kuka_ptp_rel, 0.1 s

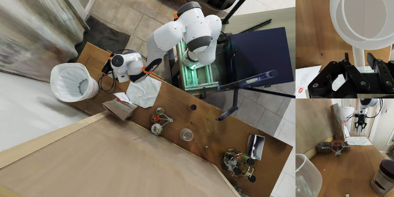R joints 2 10 6 -131 1 146 -136, 539 79 62, 4 5 -100, -60 -80 -6, 46. Camera 393 327 1368, 0 -4 -100, -99 14 0

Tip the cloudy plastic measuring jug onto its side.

PTP_REL {A1 1.65, A2 -0.21, A3 -1.32, A4 -1.09, A5 -7.48, A6 1.95, A7 7.01}
GRIP(45.6)
